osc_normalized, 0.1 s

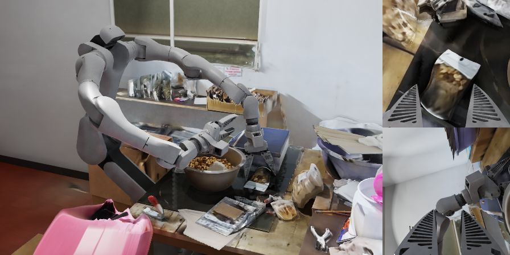R 585 -40 306, 36 92 13, -20 21 -96, 59. L 693 79 27, 23 -17 -96, -91 -39 -15, 119. Camera 982 -1597 871, -33 88 -34, 94 35 0

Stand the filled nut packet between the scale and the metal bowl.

[0.000, 0.000, 0.000, 0.000, 0.000, 0.000, 0.00, -0.004, -0.002, -0.001, 0.000, 0.000, 0.000, -0.99]
